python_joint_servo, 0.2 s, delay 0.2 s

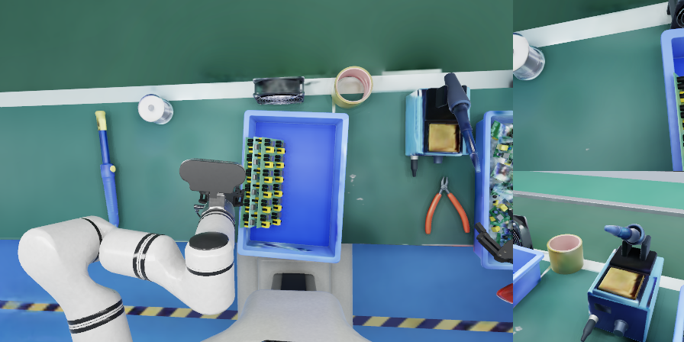R joints -19 103 -22 -100 -93 -110 119, 227 -411 169, 73 32 -60, 38 -92 -2, 62. L joints -77 -81 121 110 100 113 -263, 298 146 174, 21 16 -96, -10 -98 -18, 54. Camera 355 -11 865, -2 12 -99, -2 -99 -12
right.servo_j([-0.329, 1.804, -0.377, -1.750, -1.615, -1.922, 2.081])
right.gripper.move(0.062)
left.servo_j([-1.340, -1.414, 2.105, 1.926, 1.745, 1.974, -4.594])
left.gripper.move(0.054)

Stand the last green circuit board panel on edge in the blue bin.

left.servo_j([-1.280, -1.247, 2.053, 2.012, 1.646, 1.953, -4.555])
left.gripper.move(0.062)
